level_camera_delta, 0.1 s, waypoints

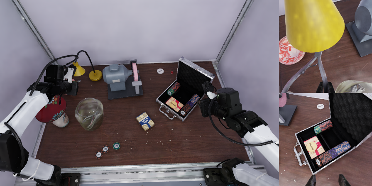R 286 669 395, -22 66 72, 96 0 29, 35. L -354 682 504, 7 78 62, 98 7 -19, 8. Camera 882, -2 83 56, 100 2 0

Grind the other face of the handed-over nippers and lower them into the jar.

R500500500500500499501 L498497504501501501492
